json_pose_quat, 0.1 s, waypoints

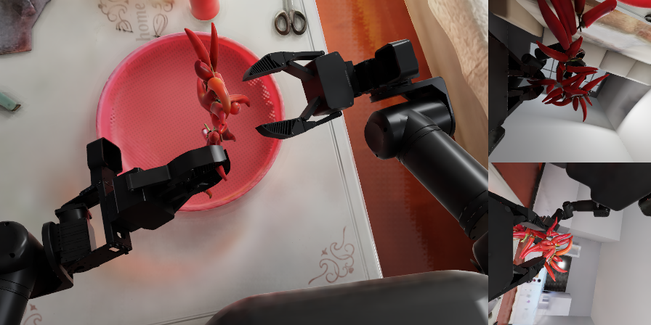R 381 -23 314, -15 95 28, 97 9 22, 66. L 307 38 327, 22 -92 32, 26 38 89, 11. Camera 151 33 971, 22 -4 -97, -19 -98 0
{"right": {"position": [0.381, -0.023, 0.314], "rotation": [0.546, -0.334, -0.496, -0.587], "gripper": 0.066}, "left": {"position": [0.307, 0.038, 0.327], "rotation": [0.813, 0.556, 0.167, -0.045], "gripper": 0.011}}

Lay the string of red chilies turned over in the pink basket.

{"right": {"position": [0.383, -0.065, 0.304], "rotation": [0.519, -0.385, -0.494, -0.582]}, "left": {"position": [0.307, 0.038, 0.326], "rotation": [0.814, 0.555, 0.169, -0.045], "gripper": 0.000}}
